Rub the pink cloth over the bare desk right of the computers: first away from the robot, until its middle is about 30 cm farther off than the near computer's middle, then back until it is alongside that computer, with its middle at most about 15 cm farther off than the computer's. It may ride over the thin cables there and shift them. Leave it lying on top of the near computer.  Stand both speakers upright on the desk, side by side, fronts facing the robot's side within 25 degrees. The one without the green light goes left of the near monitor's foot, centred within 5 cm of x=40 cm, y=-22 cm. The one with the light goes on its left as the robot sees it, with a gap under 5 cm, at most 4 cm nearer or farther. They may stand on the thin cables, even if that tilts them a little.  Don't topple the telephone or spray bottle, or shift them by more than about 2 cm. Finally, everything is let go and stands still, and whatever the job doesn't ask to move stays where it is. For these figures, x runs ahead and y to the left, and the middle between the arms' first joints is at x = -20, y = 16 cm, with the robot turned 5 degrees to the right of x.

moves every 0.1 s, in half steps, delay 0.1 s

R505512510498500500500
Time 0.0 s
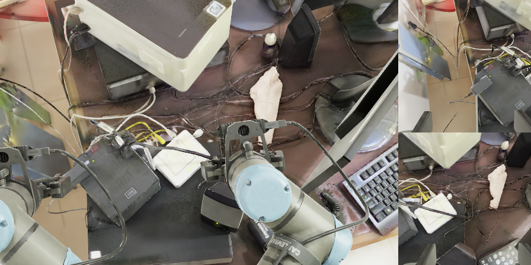C570 R516761334497589546599497512088 L420759324496588547600500510088

R510526519494502501500
R521558544488504501500
R529580561482506502500
R538602578478508502500
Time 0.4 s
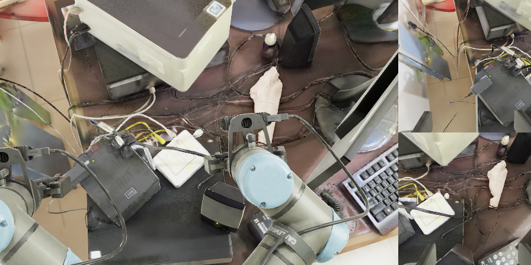C570 R519768339497591542599498511088 L420759324496588547600500510088

R539604580478508502500
R541608582478508502500
R539608582478508500500
R541608582476508500500
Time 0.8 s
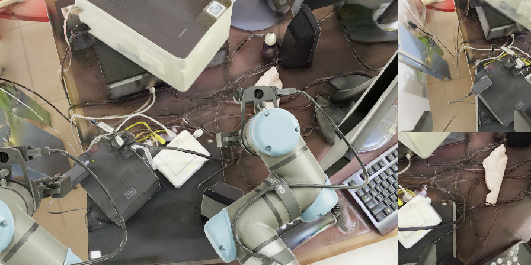C570 R526787354498596529600500506088 L420759324496588547600500510088

R539606584476508500500
R541606584478508502500
R539606584478508502500
R539604582478508500500
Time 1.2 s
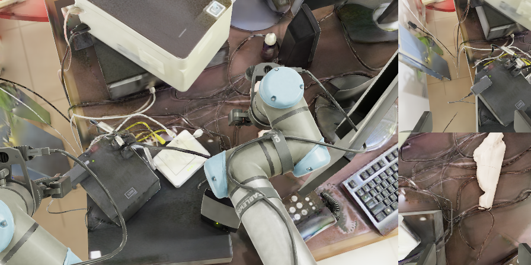C570 R533807369498599515600502501088 L420759324496588547600500510088

R539606584476508500500
R539604580478508500500
R538600578478508500500
R531582563482506498500
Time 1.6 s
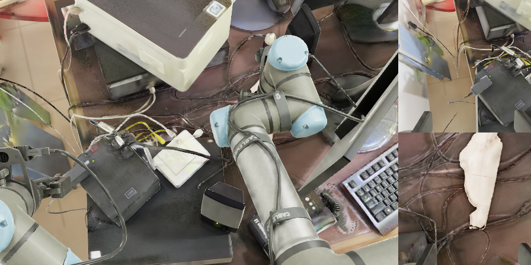C570 R540826384498600500600502495088 L420759324496588547600500510088

R526568554486506499500
R516546535492504499500
R510530523494502501500
R505512510
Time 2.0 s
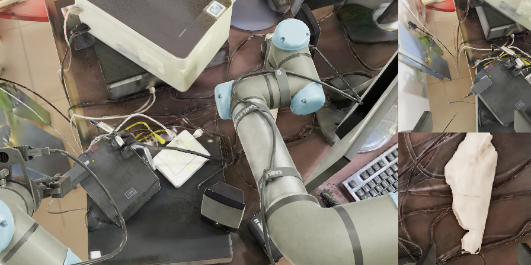C570 R544838393499600492600501492088 L420759324496588547600500510088

R502504504
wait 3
R500512500
R498522498
R498550496500498500495
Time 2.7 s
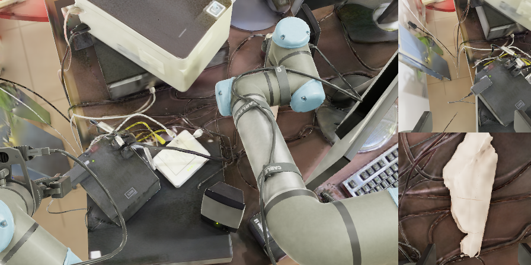C570 R545840394499600491600501492088 L420759324496588547600500510088

R495570494500498500495
R497586494500498498492
R497586494
R500572496
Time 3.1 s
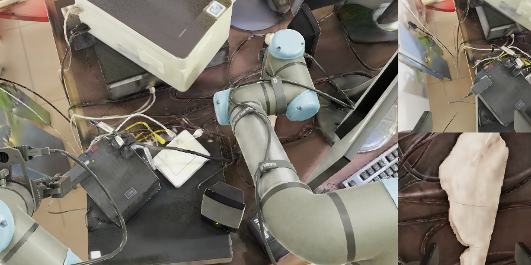C570 R544852393499600491600500493081 L420759324496588547600500510088

R500560498
R500540500
R500528500
R500512500
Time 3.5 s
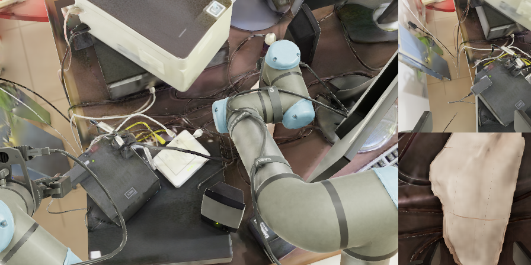C570 R544862393499600491600500493080 L420759324496588547600500510088

R500506500
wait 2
R500504500
R500504498
R500506498
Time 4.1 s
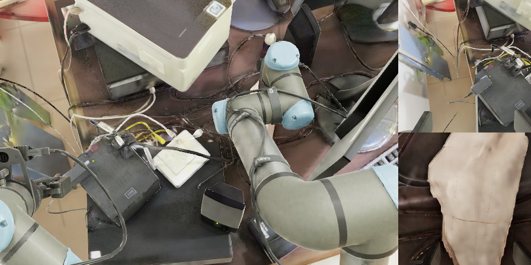C570 R544863393500600491600500493080 L420759324496588547600500510088

R500504500
R500504502
R500504500
R500504502
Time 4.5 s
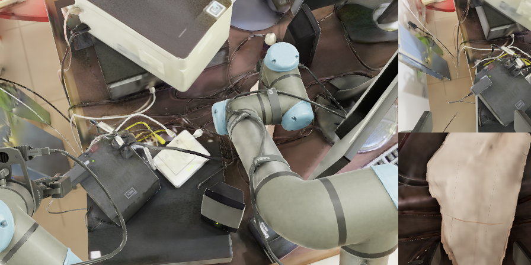C570 R544864393500600491600500493080 L420759324496588547600500510088

R500504500
R500506500
R500504500
R500506500
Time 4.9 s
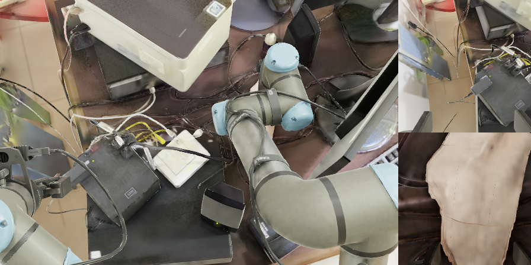C570 R544865393500600491600500493080 L420759324496588547600500510088

R500500500
hold
hold
R500496498
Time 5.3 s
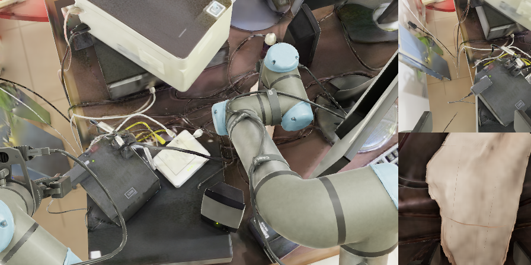C570 R544865393500600491600500493080 L420759324496588547600500510088

R500494500
R500492500
R500494502
R500492502500500500490
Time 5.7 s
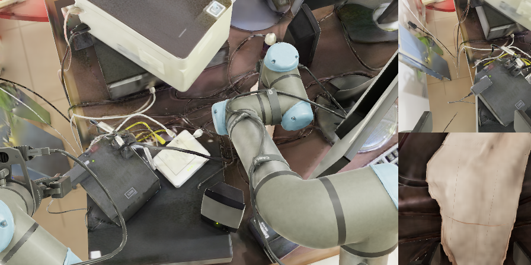C570 R544864393500600491600500493080 L420759324496588547600500510088

R500488502502500500490
R500484502502500500475
R500486500500500500484
R500486500500500500467
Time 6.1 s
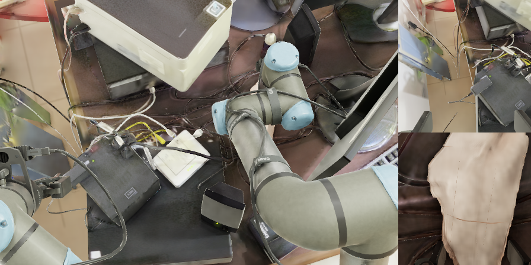C570 R544863393500600491600500493064 L420759324496588547600500510088

R500484502500500500479
R500484502502500500460
R500486502500500500460
R500490500500500500460
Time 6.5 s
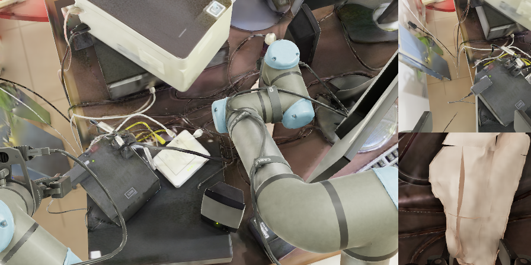C570 R544861393500600491600499493050 L420759324496588547600500510088

R500496498498500502460
R500498500500500502470
R500498500500500500480
R500498502500500500480
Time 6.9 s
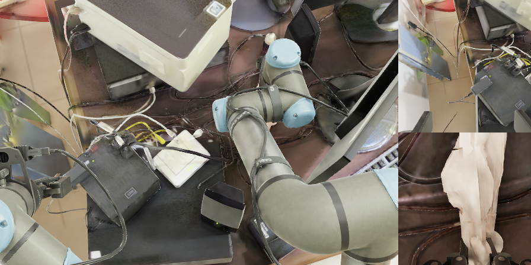C570 R544860393499600491600500493021 L420759324496588547600500510088

R500498500500500500480
hold
hold
hold
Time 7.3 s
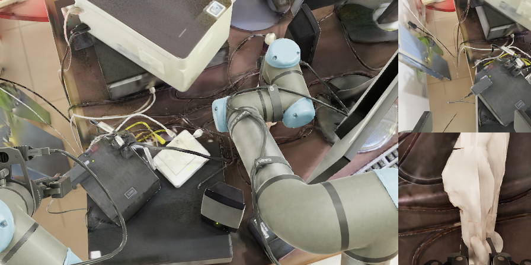C570 R544860393499600491600500493020 L420759324496588547600500510088

hold
hold
hold
hold
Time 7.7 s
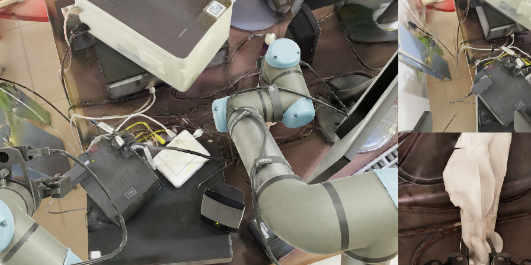C570 R544860393499600491600500493020 L420759324496588547600500510088

hold
hold
hold
hold
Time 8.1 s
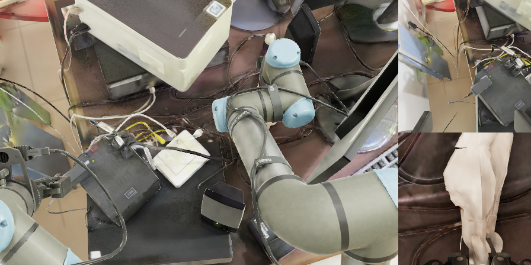C570 R544860393499600491600500493019 L420759324496588547600500510088

hold
hold
hold
hold
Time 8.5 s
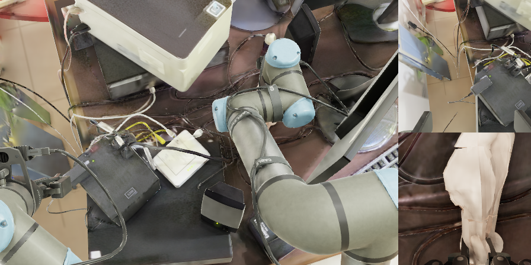C570 R544860393499600491600500493019 L420759324496588547600500510088

hold
hold
hold
R500500500500500500484
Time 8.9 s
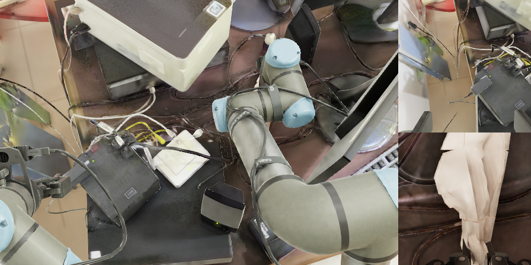C570 R544860393499600491600500493015 L420759324496588547600500510088

R500500500500500500487
R500500500500500500487
R500500500500500500487
hold
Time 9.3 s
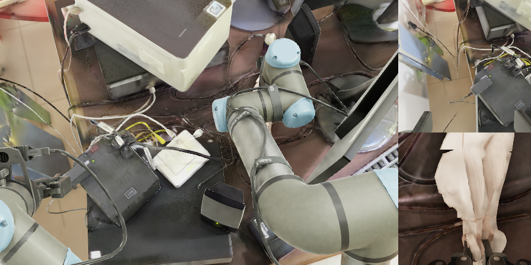C570 R544860393499600491600500493013 L420759324496588547600500510088

hold
hold
hold
hold
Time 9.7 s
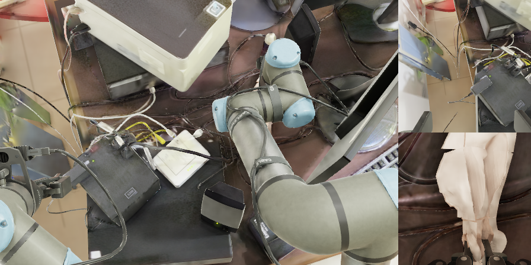C570 R544860393499600491600500493013 L420759324496588547600500510088

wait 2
R499500492500494500490
R500498484498488500490
R499498472498470502490
R498498466498456502490
R497498472498442502490
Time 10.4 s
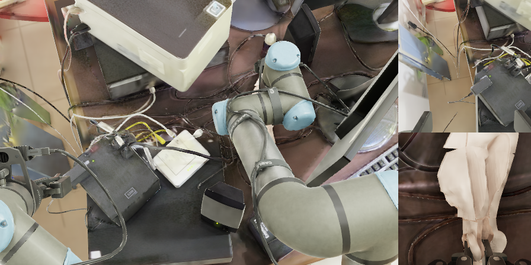C570 R544860390500599490600501505013 L420759324496588547600500510088

R498496482500440502490
R497498490500440502490
R495498494502440502490
R492498503502440502490
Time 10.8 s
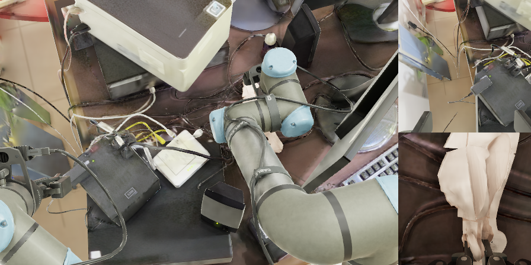C570 R544860386502599490591502541013 L420759324496588547600500510088

R491498507502440504490
R485498514504440504490
R482500518506440503490
R477500531511442505490
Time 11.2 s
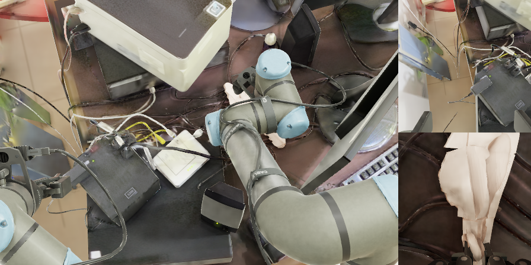C570 R542859388504600493569502573013 L420759324496588547600500510088

R476500541513444509490
R475500553517452510490
R474500563519460512490
R477498569522472514490
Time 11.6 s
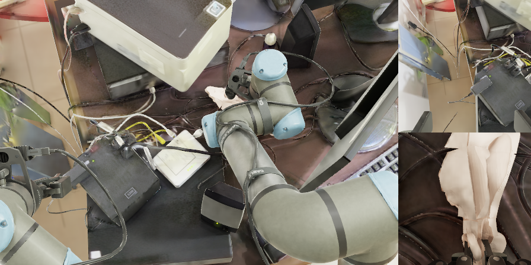C570 R537859395499600503540498591013 L420759324496588547600500510088

R479498569522476514490
R481498568524482514490
R481500568524484514490
R481500568524486514490
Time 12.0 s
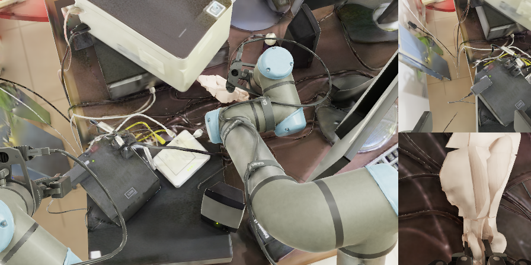C570 R534859408489598516527487595013 L420759324496588547600500510088

R483498566521486512490
R486498556519490510490
R489500547515494508490
R491500531511496507490
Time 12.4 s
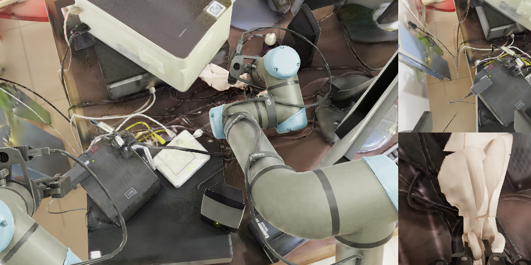C570 R531859419481594528521476595013 L420759324496588547600500510088

R492500521507496505490
R497500508
R498502504
hold
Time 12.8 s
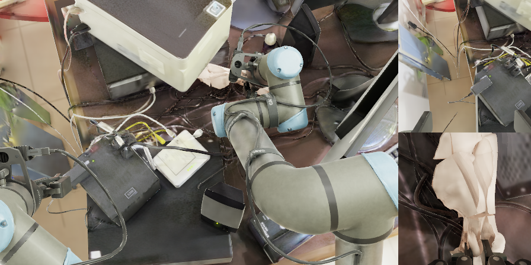C570 R530858422478592531520473594013 L420759324496588547600500510088

hold
hold
hold
hold
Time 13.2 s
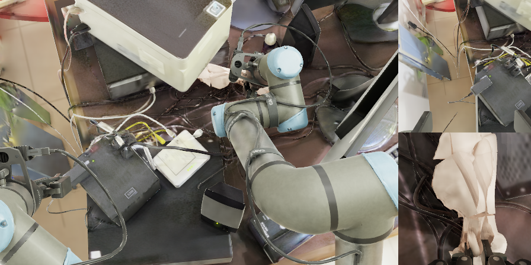C570 R530859422478592531520473594013 L420759324496588547600500510088

hold
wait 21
R505500491498502498490
R512500481494502497490
R526502457487504491490
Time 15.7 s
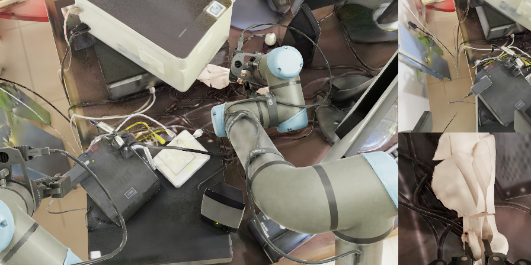C570 R530859422478593531520473594013 L420759324496588547600500510088

R536502440481504488490
R545498427478506484490
R544498425478506484490
R546498423478508484490
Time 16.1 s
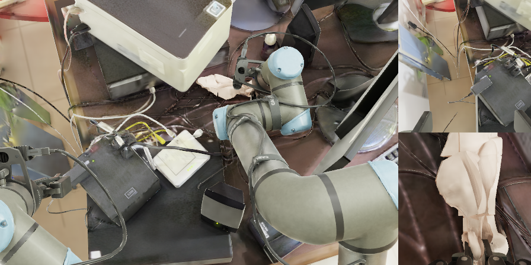C570 R537859411486597520522483596012 L420759324496588547600500510088

R544498423476508484490
R544498423476508484490
R544498423478506482490
R546498423478506482490
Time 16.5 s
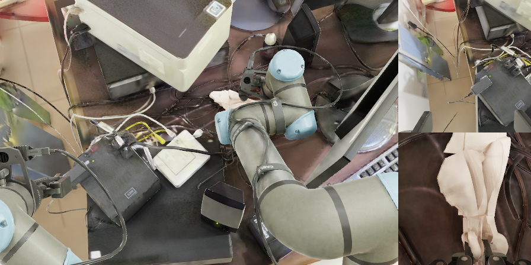C570 R545860397497600505525496597012 L420759324496588547600500510088

R544496423478506482490
R544498425478506484490
R544498425480506484490
R538498438482506486490
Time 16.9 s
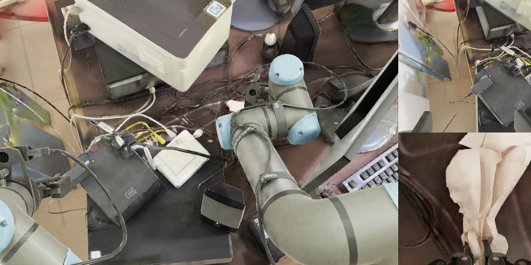C570 R553860383508599491529506596012 L420759324496588547600500510088

R533498446485506488490
R521498466489504491490
R515498474493502495490
R507492489
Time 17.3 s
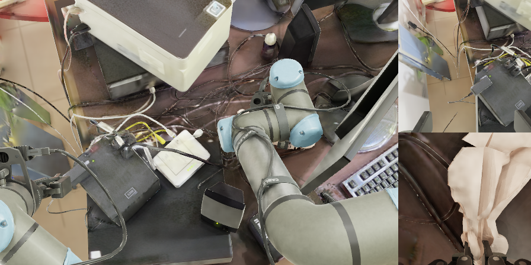C570 R558859374514597482532512594012 L420759324496588547600500510088

R503486494
R500470498
R498456500
R494436503500500502490
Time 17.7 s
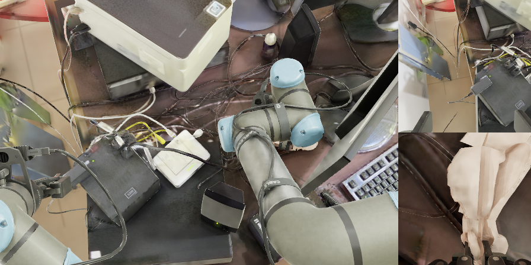C570 R559856373515597481533513594012 L420759324496588547600500510088

R488426503
R478408504499500508490
R470398503499500510490
R464396504499502512490
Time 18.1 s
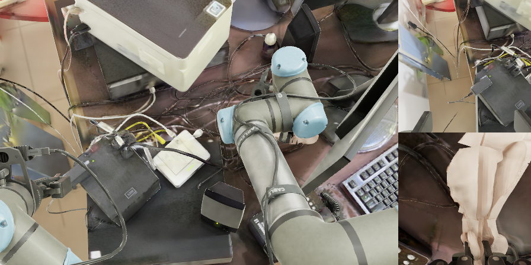C570 R556843373512597480532515593012 L420759324496588547600500510088

R464404504499502510490
R472432503499502508490
R480452504499500506490
R490480501
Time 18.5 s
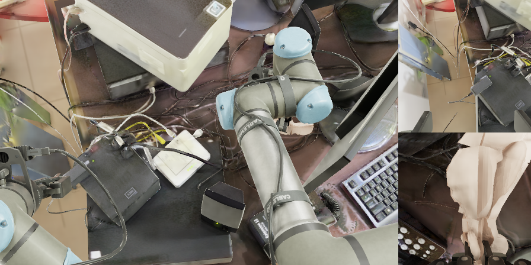C570 R550828374506598479532518593012 L420759324496588547600500510088

R494488501
hold
hold
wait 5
R495484492
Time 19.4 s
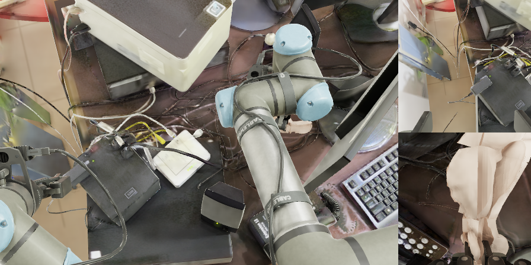C570 R549826374505598479532518593012 L420759324496588547600500510088

R488468485502498500490
R472430465504498502490
R461404450506496501490
R451384433504496504490
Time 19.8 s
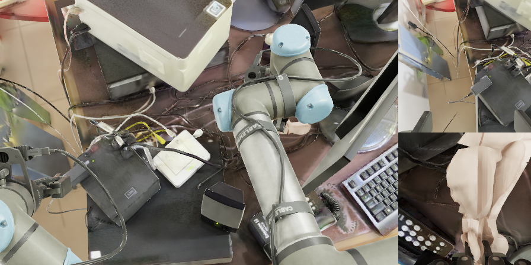C570 R546817370505598481531517594012 L420759324496588547600500510088

R446384429504494502490
R442386424504494502490
R440388422504492502490
R437396414502490504490
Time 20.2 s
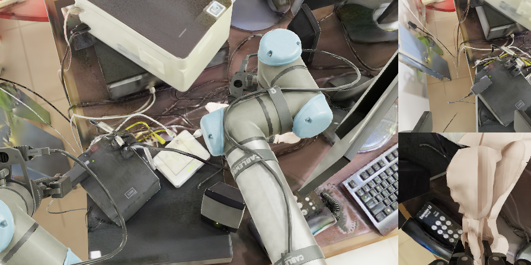C570 R536797357504598483527515595012 L420759324496588547600500510088

R434402410502488504490
R431416401500486502490
R429424395498486502490
R424446385496482500490
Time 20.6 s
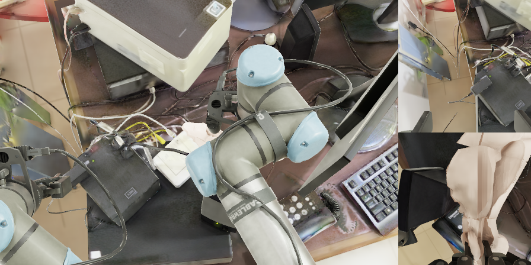C570 R524779339504599484519515597012 L420759324496588547600500510088

R421460382496480502490
R419488378494478501490
R417502378492478503490
R414534386494476501490
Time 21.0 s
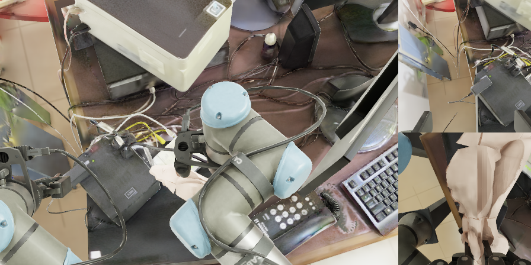C570 R509773317505598482507518598012 L420759324496588547600500510088

R415552396498474502490
R425590435508476501490
R434614467512480501490
R452636505516486500490
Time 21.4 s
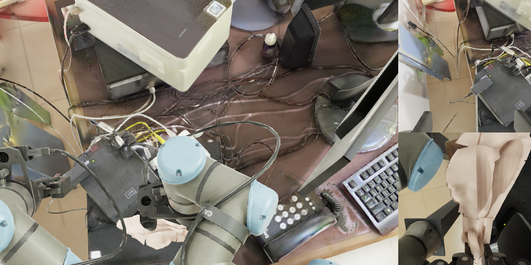C570 R494785301507598483491517598012 L420759324496588547600500510088

R464640522516488500490
R479638528516492498490
R482632522512494499490
R489614513508496499490
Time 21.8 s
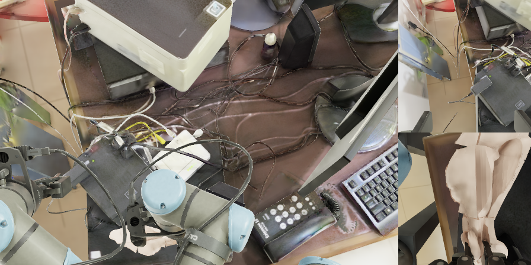C570 R488810304508599493484508598012 L420759324496588547600500510088

R491600509
R497578506
R496566504
R500542502
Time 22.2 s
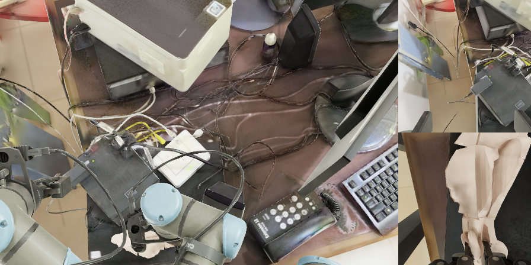C570 R487828305508600496483505598012 L420759324496588547600500510088

R500528502
R500512502
R500506502
hold
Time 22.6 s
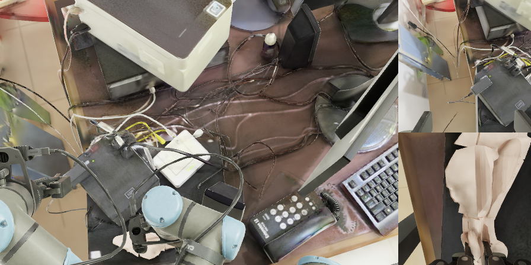C570 R487832305508600496483505598012 L420759324496588547600500510088

hold
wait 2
R500500502502500500540
R500498500502500500540
R500498500502500500540
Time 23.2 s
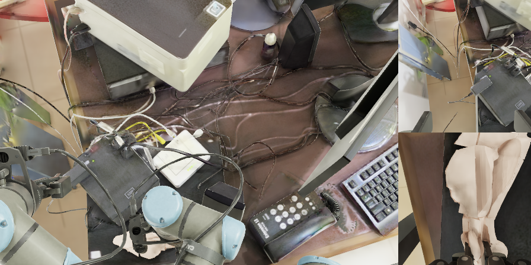C570 R487833305508600496483505598017 L420759324496588547600500510088

R500498500500500500533
R500490500500500500521
R498482500500500500509
R498462500
